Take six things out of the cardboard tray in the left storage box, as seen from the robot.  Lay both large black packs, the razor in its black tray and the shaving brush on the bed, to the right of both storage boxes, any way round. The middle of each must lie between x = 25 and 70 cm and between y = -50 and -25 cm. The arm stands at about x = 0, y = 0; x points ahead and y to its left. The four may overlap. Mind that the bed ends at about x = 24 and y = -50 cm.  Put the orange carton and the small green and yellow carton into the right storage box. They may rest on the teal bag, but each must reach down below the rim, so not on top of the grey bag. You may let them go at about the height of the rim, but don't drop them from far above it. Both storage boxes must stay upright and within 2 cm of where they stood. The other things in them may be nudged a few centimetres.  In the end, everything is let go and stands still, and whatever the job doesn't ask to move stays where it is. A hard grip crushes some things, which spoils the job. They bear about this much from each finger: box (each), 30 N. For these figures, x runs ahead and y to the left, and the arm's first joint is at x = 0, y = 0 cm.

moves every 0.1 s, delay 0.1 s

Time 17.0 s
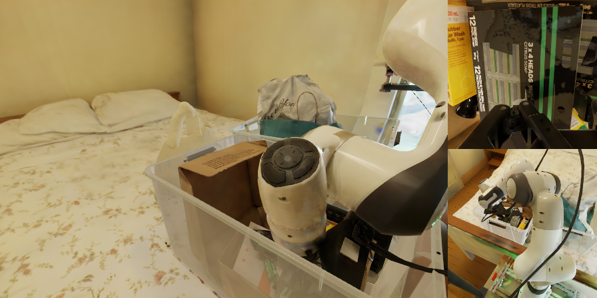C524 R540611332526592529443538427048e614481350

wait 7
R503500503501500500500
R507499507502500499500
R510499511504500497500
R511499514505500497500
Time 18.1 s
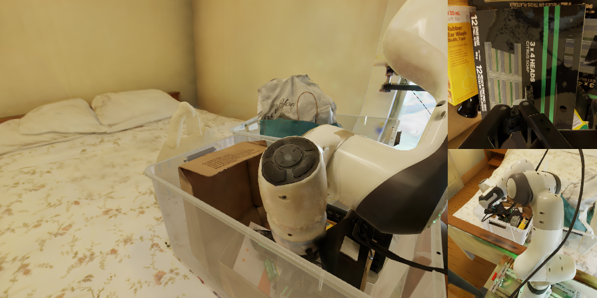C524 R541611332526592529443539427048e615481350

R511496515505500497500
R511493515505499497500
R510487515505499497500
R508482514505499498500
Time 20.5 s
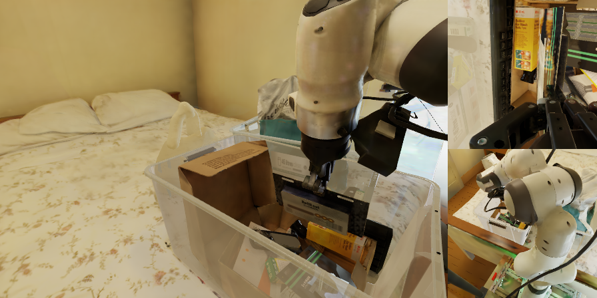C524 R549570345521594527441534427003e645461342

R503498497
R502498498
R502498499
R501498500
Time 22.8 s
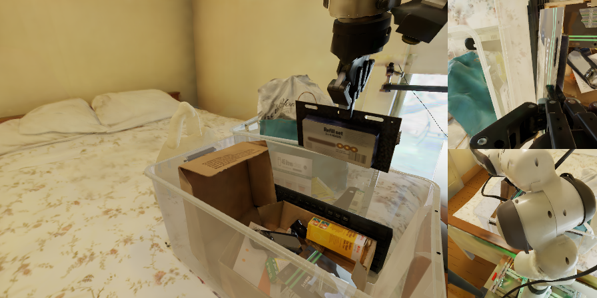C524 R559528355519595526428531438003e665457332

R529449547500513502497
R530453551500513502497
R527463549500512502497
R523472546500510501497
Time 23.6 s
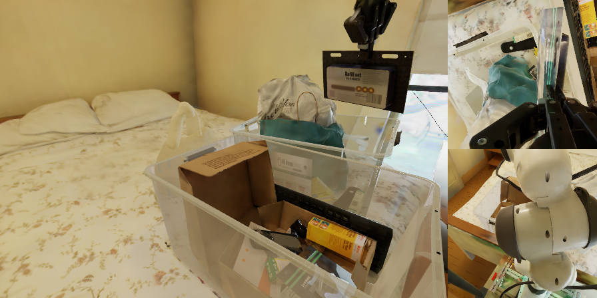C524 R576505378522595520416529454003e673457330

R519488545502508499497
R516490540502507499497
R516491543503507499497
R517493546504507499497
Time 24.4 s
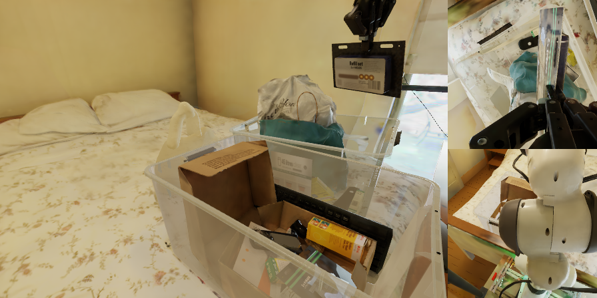C524 R588500397525596516411529466003e673457332

R517498553503507498497
R513499547503506498497
R512501549503506498497
R512503551503506497497
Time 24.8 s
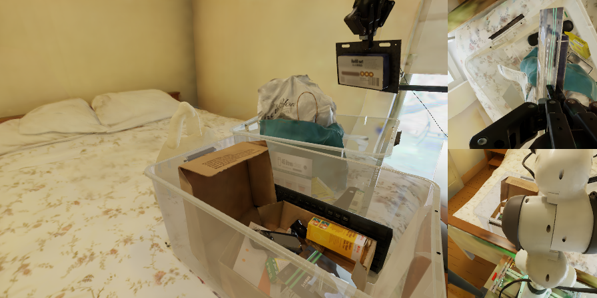C524 R594499408526595515409530472003e672457334

R514504555504506497497
R510504549504505498497
R510505551504505498497
R510505554504505499497
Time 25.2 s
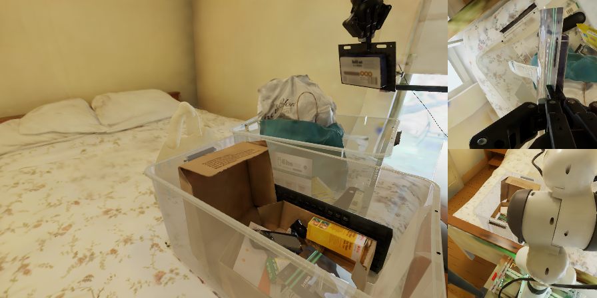C524 R600500418529595513408532477003e670457337

R511506559505505499497
R509506553505504499497
R509507554505505499497
R510507556505505499497
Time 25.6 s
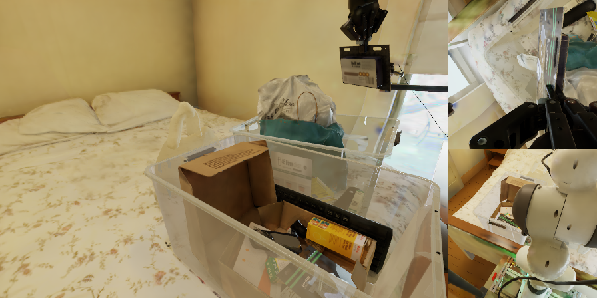C524 R605502429531595512407532483003e668456341

R512508560505506498497
R509507554505504498497
R510508555505505498497
R511509556506505498497
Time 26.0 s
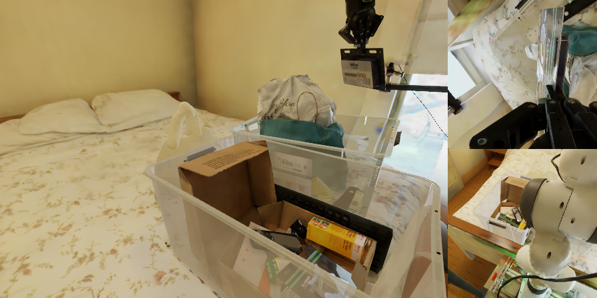C524 R610504440532594510406533488003e666457346

R513510560506506498497
R511509553505505498497
R512510554505505498497
R513510556506506497497
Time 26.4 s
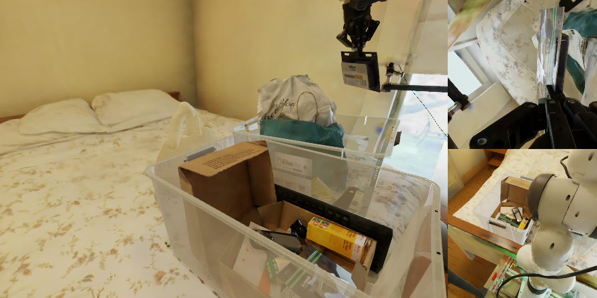C524 R614506450533594509406534495003e664457351

R515511560506507497497
R512510554506506497497
R513512554506507497497
R515513555506507497497
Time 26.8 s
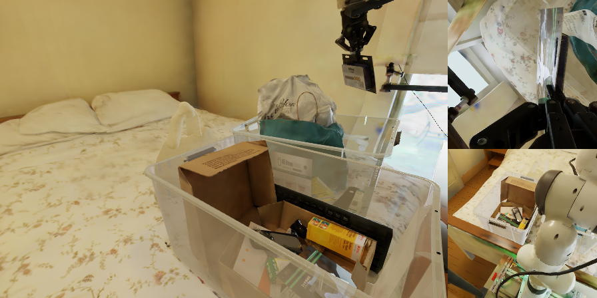C524 R620509461535593508406535501003e661459357

R517514558507508496497
R514512552507508497497
R515515553507509496497
R517516553508510496497
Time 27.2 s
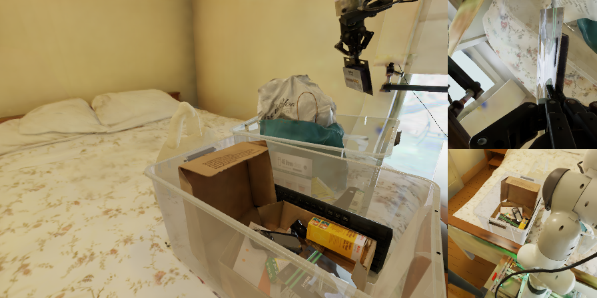C524 R625512472536593507407536508003e659461364

R519518556508512495497
R516516550507510495497
R518519549508511495497
R520522549508513494497
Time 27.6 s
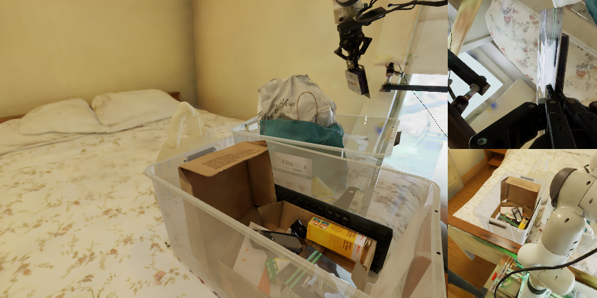C524 R631517481539592505409537518003e656464371

R523525550509514494497
R519521544508512494497
R521524540508513493497
R524527536509516492497
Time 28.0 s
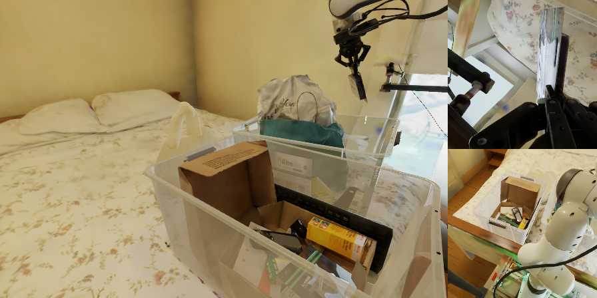C524 R638524489542591502413539530003e654467378

R524528533509516492497
R526533527510517491497
R527536521510519490497
R523532517510516490497
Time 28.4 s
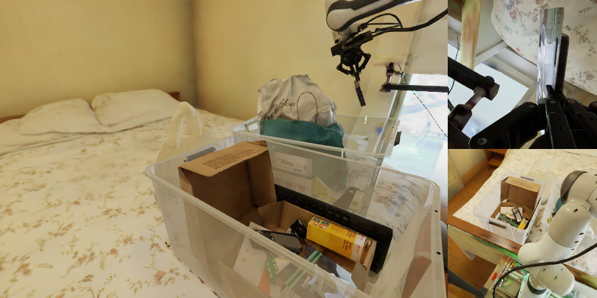C524 R645532494546589498421542545003e653471383

R523535509510516490497
R523538503510517490497
R522536500509515490497
R521539498509515491497
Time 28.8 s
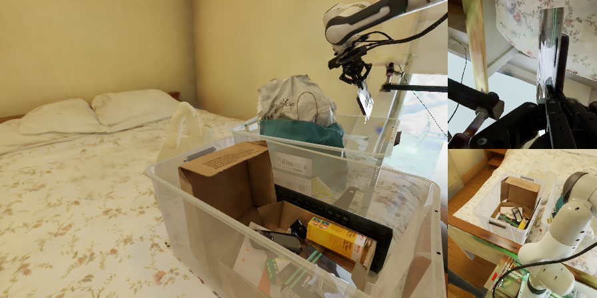C524 R651541493551586492434545560003e653472385

R521542498509515491497
R519540498508514492497
R518543499507514492497
R517546499506514493497
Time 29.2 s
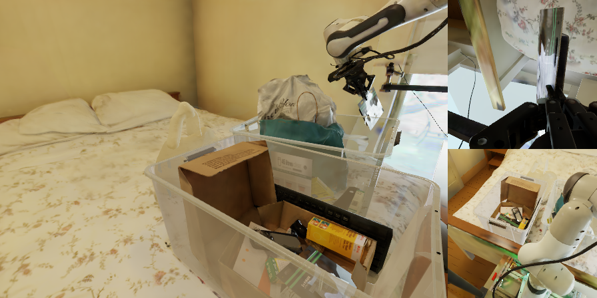C524 R656552489554583486447546571003e652473386

R513540501505511495497
R511543501504511497497
R510546500503512499497
R508539502503510499497
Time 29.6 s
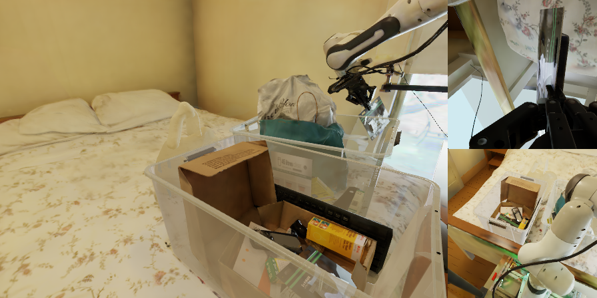C524 R660563487555581480458548577003e652475389

R509542503501510501497
R508546503500510502497
R508550504498511504497
R508552505497511505497
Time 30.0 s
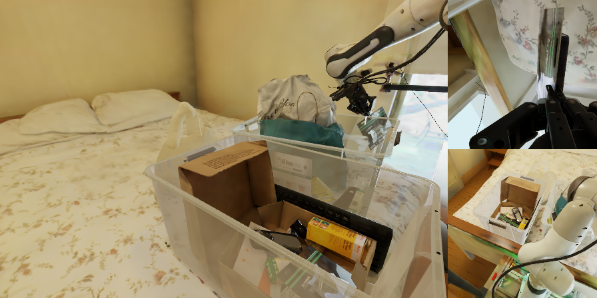C524 R662574484550582471465550579003e651479393

R506540508498508503497
R505536510498507503497
R502532511498505504497
R501530510497505505497
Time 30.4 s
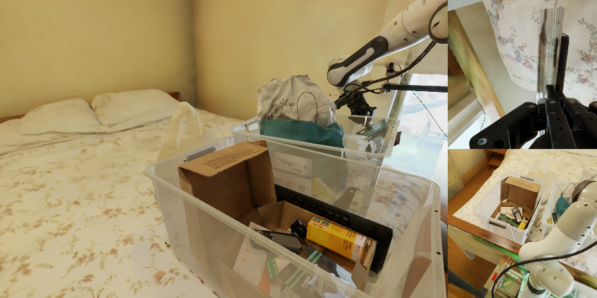C524 R664585483543582462470552580003e652484398

R502524509498503503497
R503522508497503503497
R502519506497502502497
R501518505496502502497
